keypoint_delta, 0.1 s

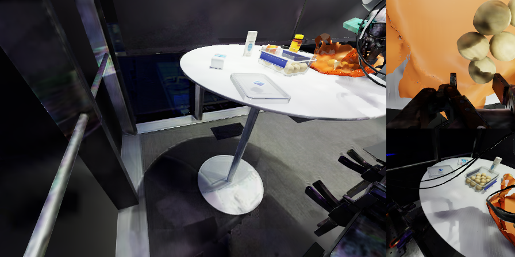R 761 186 721, 21 98 2, 29 -8 95, 50. Camera 226, 3 64 77, 100 -4 0

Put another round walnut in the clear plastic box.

R499513508495501506495499506
